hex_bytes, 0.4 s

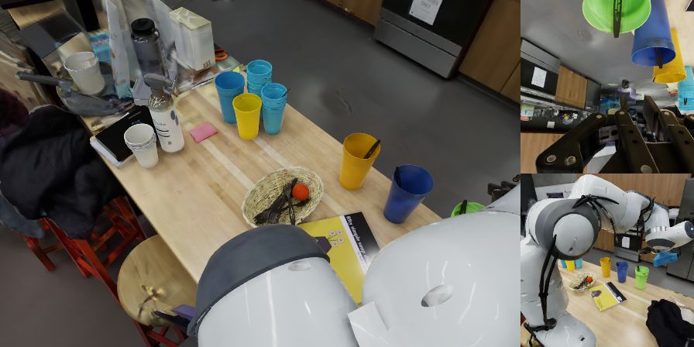R 439 539 397, -10 59 80, -99 3 -15, 23. Camera 821, 0 78 63, 100 0 0

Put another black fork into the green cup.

7E187E7A58117FB801BEA
